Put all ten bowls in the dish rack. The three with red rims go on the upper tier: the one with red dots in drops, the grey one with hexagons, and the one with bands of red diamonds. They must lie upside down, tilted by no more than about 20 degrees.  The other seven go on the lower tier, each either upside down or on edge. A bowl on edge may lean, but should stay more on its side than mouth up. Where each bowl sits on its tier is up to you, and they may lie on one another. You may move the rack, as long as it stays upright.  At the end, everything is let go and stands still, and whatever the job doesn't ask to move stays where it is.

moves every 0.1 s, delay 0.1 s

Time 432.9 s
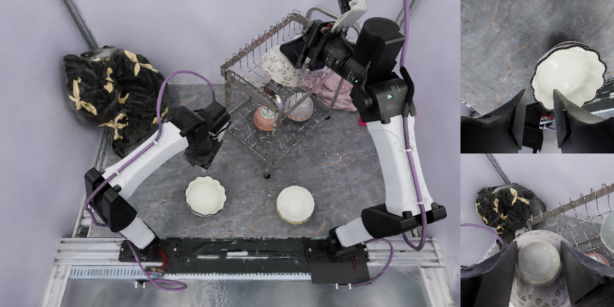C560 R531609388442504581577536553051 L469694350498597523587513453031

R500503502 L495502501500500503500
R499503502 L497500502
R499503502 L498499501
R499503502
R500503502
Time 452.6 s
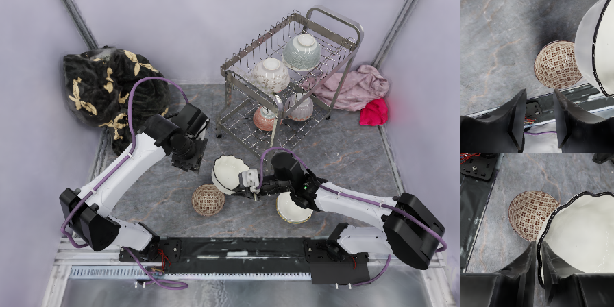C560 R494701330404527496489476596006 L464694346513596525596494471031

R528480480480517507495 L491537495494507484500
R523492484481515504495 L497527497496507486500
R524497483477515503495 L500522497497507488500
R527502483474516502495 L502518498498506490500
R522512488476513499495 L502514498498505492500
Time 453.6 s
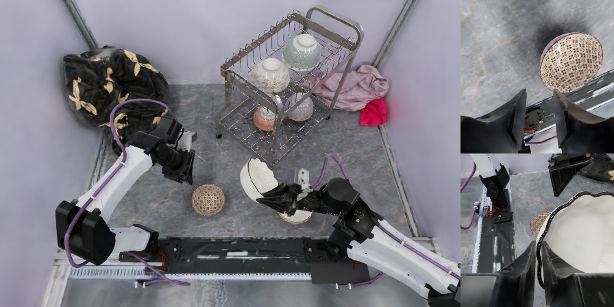C560 R514678318402500519519503598006 L458708344531594516592475468031

R533509522474525507495 L502504497
R530512527473525506495 L501503498
R529513529474525507495 L501503499
R528510532475524509495 L500503499
R527506534477524510495
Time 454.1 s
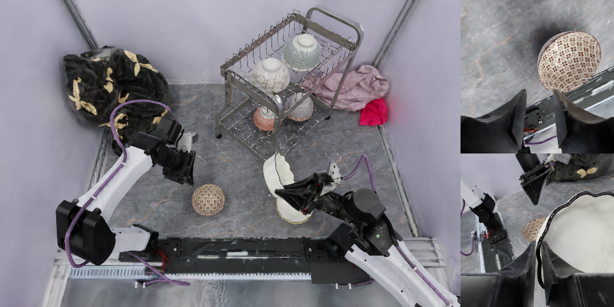C560 R528674324412492547544525586006 L458709343533593515590473467031

R525504539478524512495
R522502540479522513495
R521500543480521515495
R521498548482521516495
R516496539486517514495
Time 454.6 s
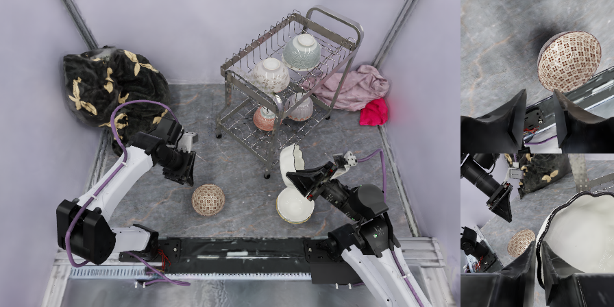C560 R536674337428494569560544567006 L458709343533593514590473467031

R517493538489516515495
R518491539490515516495
R518491537491514515495
R521493541491515515495
R520492540491514516495
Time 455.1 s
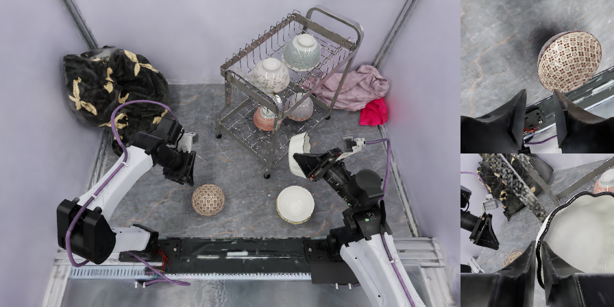C560 R543674351443497582565559548006 L458709343533593514590473467031

R519489537493513516495
R523487539494514517495
R526484540495515517495
R526481540497515517495
R528480542497516518495
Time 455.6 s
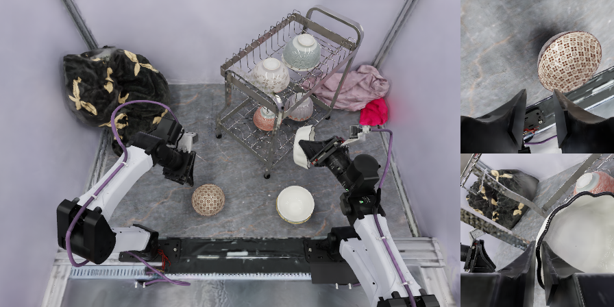C560 R550677365455501589563571531006 L458709343533593514590473467031

R529482542497516518495
R530484542497516518495
R531483542498515518495
R532484543498515518495
R534486543498516519495
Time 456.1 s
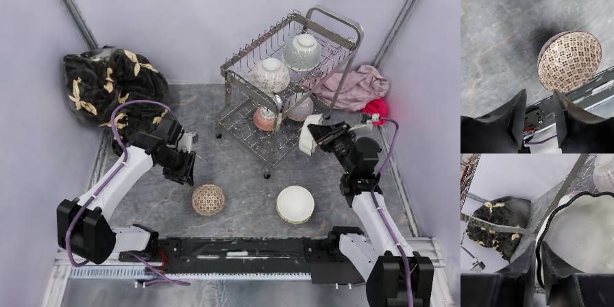C560 R561679381471505596555582513006 L458709343533593514590473467031

R525485532500512515495
R525487531500512516495
R527488533500513516495
R531490540499514518495
R526491532499512515495
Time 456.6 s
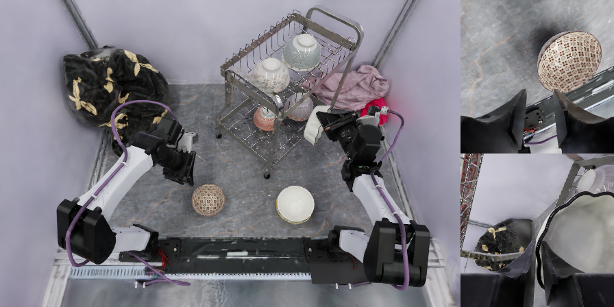C560 R568679391480506598547588504006 L458709343533593514590473467031

R529493532499513515495
R529493531500512515495
R530493535500513516495
R525494529500511514495
R523494524501511514495
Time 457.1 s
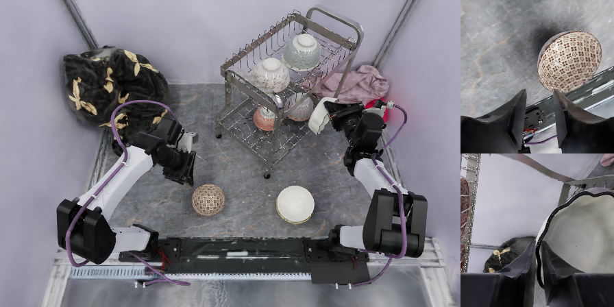C560 R577681403490509599537593495006 L458709343533593514590473467031

R520492521502509513495
R520492521502509512495
R518493520502508511495
R517493517501508511495
R514492513502507509495
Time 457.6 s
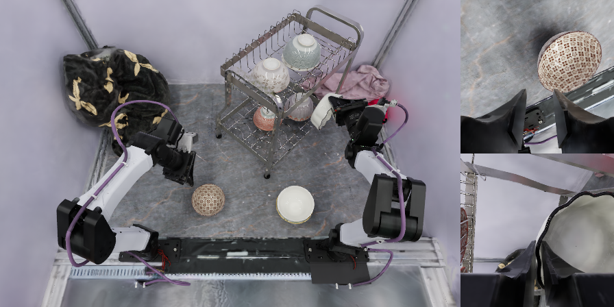C560 R582683409496510599530595492006 L458709343533593514590473467031

R513492512502507509495
R512493511502507509495
R513494513501507509495
R514494513501507509495
R513494512501506508495
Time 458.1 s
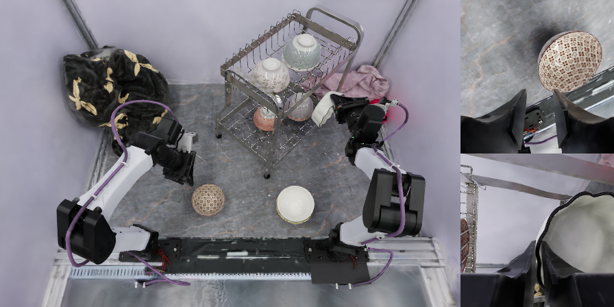C560 R584683412499510599526596490006 L458709343533593514591473467031

R511494509501506508495
R509494507501505507495
R508494506502505507495
R508494506502505507495
R507494506502505507495
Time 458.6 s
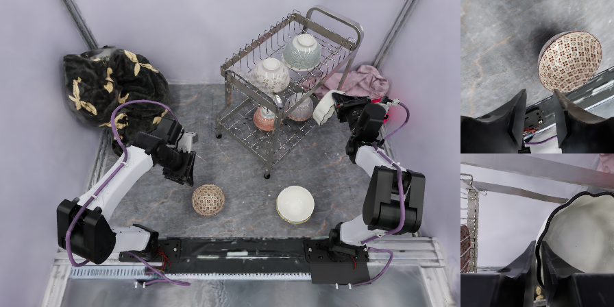C560 R585683413500510599525596490006 L458709343533593514591473467031

R506494506501504506495
R505494504501503504495
R503495502501502503495
hold
R500502499
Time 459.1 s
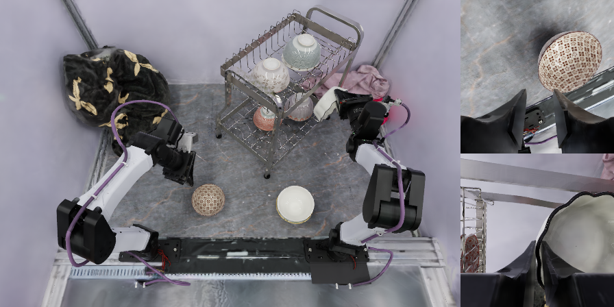C560 R587681414504509600519598491006 L458709343533593514591473467031

R499503499
R499503499
R499503499
R499503499
R499503499
R499503499
R499503499
R500503499
R498503499501499498495 L501507497498500501500
R496504499503499497495 L502515494495501501500
R494504499505500496495 L504528490491502502500
R494507498505500496495 L507536488488503503500
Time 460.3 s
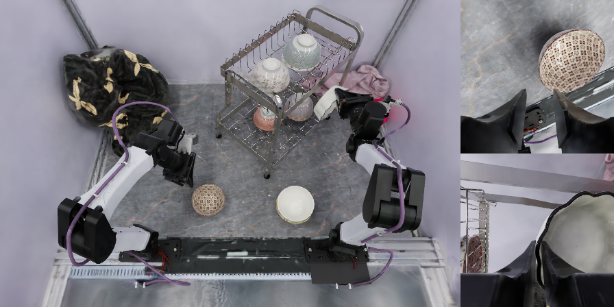C560 R587680415504506600519598494006 L458713342531595510591473468031

R492509497505500495495 L510536490492503502500
R490508498505500495495 L512531493496502500500
R488506498506499494495 L513523498
R488504498507499494495 L513517503503500497500
R489503498507499494495 L511510505504500497500
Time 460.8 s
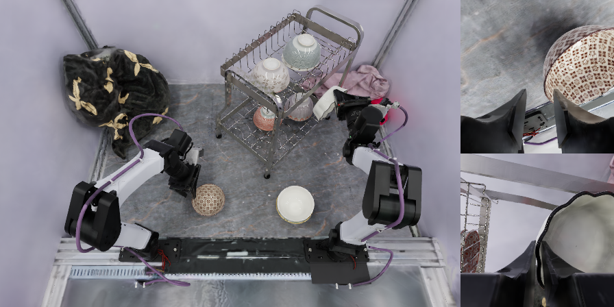C560 R586681414504500600523597499006 L459725337528596500591474469031

R489502498507500494495 L509505504503500497500
R488501498507500494495 L507500503
R487501497507500494495 L506499502
R487502497507500494495 L505499500
R488503497507500494495 L505499500
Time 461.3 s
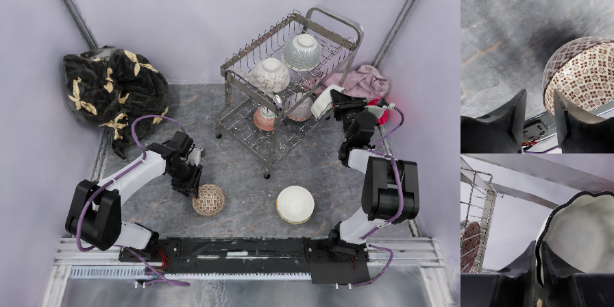C560 R584681415504491600528596507006 L460727339529596503591473468031

R489503497507500494495 L504499499
R490504497506500494495 L503499499
R492505496506501495495 L502499499
R493506495506501496495
R494509495505501498495
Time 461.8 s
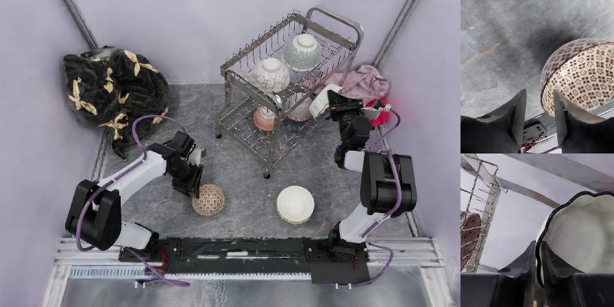C560 R582681415503484599533593514006 L461727339530595503591473468031

R495512495504500499495
R495514495
R496516495
R495515496500500498495
R495513496498500497495
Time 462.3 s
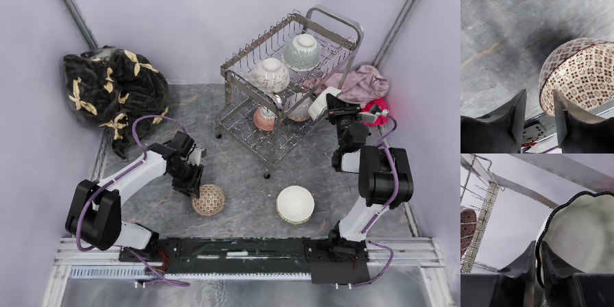C560 R582686414503481598533593517006 L461727339530595503591472468031

R492511498495500494495
R490511501492500491495
R488515503489500488495
R486516505487499487495
R485510507487499486495
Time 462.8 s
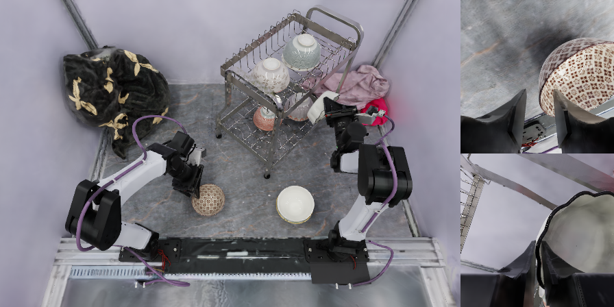C560 R580691415502487599539592511006 L461727339530595503591472468031

R487506509487500485495
R486507510486501484495
R486509511486501484495
R486510510486501484495
R488510508486500486495
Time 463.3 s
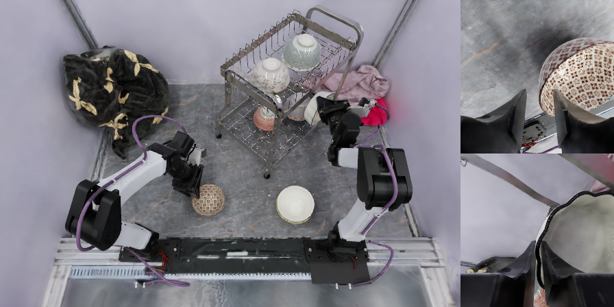C560 R575694419500501600552585499006 L461727339530595503591472468031

R491507505489500488495
R492507503490500490495
R492506502490501490495
R492506502490501490495
R491506502490501490495
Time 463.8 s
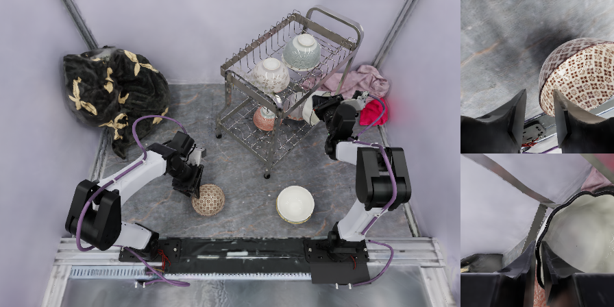C560 R573695422501509600560580492006 L461727339530595503591472468031

R491506502490500490495
R493505500492500492495
R494504498493500493495
R496504497495500495495
R496504497495500495495
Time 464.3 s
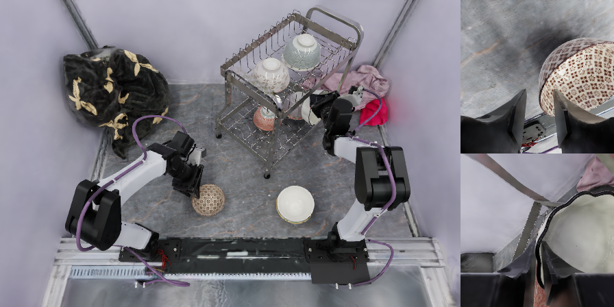C560 R571696424501513599564576489006 L461727339530595503591472468031

R497504496495500496495
R497504496495500496495
R497504496495500496495
R498504496496500497495
R501504497497500498495
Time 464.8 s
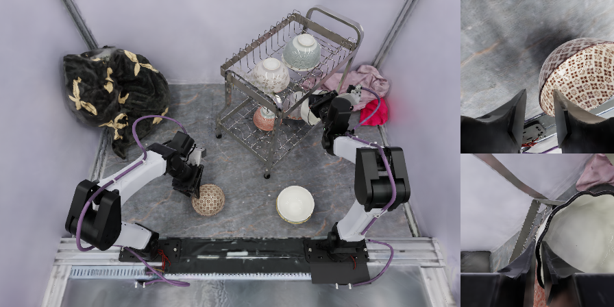C560 R570696423501515599566574488006 L461727339530595503591472468031

R503504498
R503503499
R503503499
R503503499
R503503499
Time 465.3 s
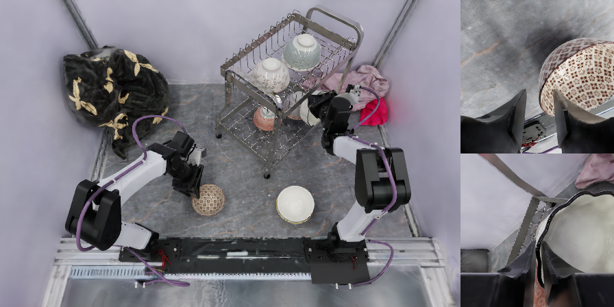C560 R570696423501516599567574487006 L461727339530595503591472468031

R503503499
R503503499
R502503499
R501503499
R500503499
R500503499
R500503499
R500503499
R500503499
R500503500
R501503500
R501503500
R500503500499500500527 L500500500500500500468
R500503500499500500527 L500500500500500501468
R500503500499500501523 L500500500500500501480
R498503500
R497503500
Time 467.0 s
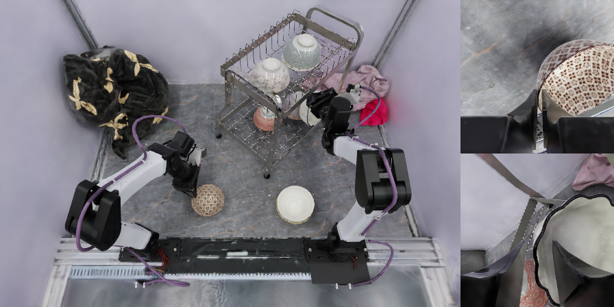C560 R570696423502517599568572486032 L462727339531595503591472468004

R497502500
R497502500
R497502500
R497502500
R498502500
R498503500
R498503500
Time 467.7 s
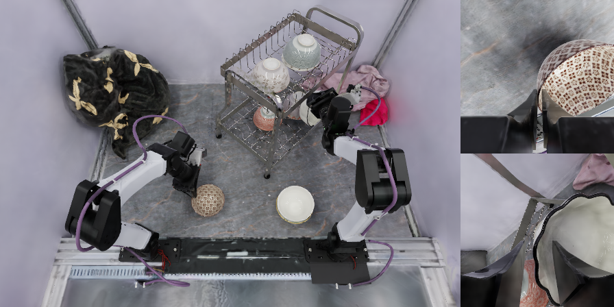C560 R570696423502517599567573486032 L462727339530595503590472468004

R499503500
R499503500
R500503500
R500503501
R500503501
R500503500
R500502500
R501502501
R500501493500500499540 L499492500
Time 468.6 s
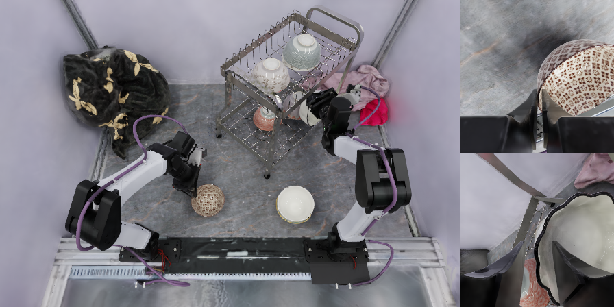C560 R570696422501517599566574487032 L462727339530595503591472468004

R500500485500500499540 L499484500
R499497471500500500535 L503471500503500497497
R499488459501500500508 L510459500505501493497
R500478467504500500505 L511464500506501492497
R495473467505499502500 L516466499509501488497
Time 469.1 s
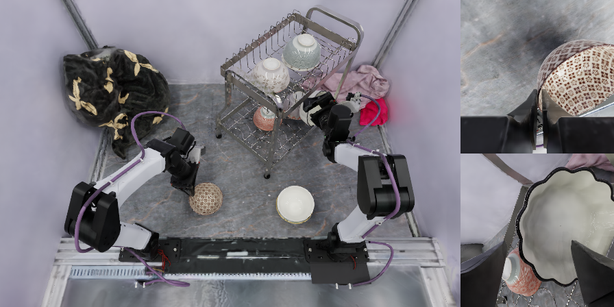C560 R570699414501520598567573484077 L461721339528596504591475468004

R489481466502497505500 L519471497510501486497
R484490458499495506500 L522472495511502484497
R477489455499492509500 L525473495513502482497
R471486456499490510500 L527476496513502480497
R468489456498489511500 L529479497513503479497
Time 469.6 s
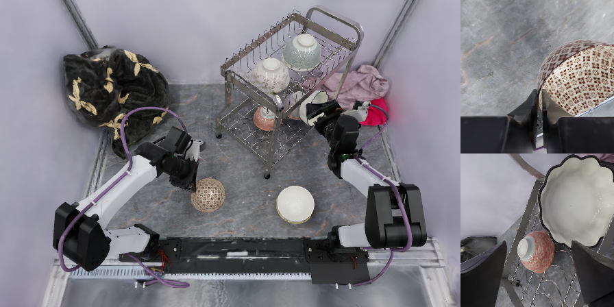C560 R567690400496515599562578490077 L464711337537591517588472462004

R475496468497491508500 L526484500510502481497
R475499467496490509500 L528482503511503481497
R474501465496490510500 L529480503512503480497
R470500458495488512500 L532477503514504478497
R475498467497490509500 L528478503512504480497
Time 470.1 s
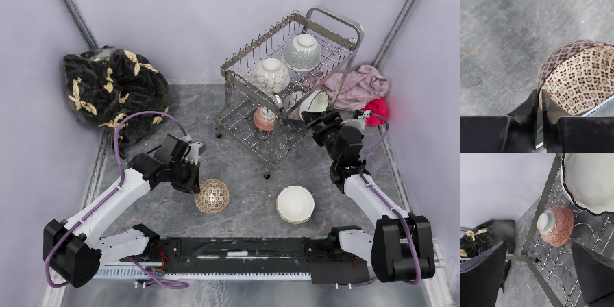C560 R560687389486515598555584496077 L468709336545586525585467458004

R476495468497490510500 L528476504513504479497
R474500466496489510500 L529475504514504478497
R470502458495487511500 L531474503516505477497
R476501466496489509500 L528474503513504479497
R476499467496489509500 L529470505514504478497
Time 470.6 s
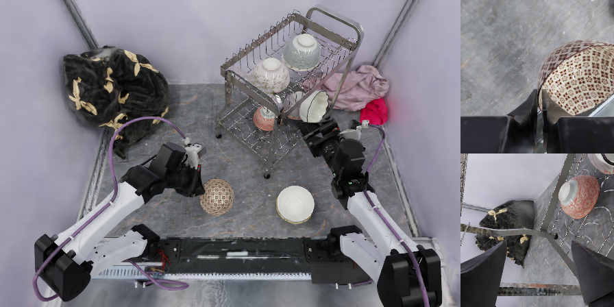C560 R551682375471510595543590504077 L473706335557575534579462451004

R476501466495489510500 L530469505515504477497
R471503460494486511500 L531468503517505476497
R470499456495485512500 L531464502519506475497
R470497456495485513500 L531460504520506474497
R472501459493485512500 L530459505520505474497
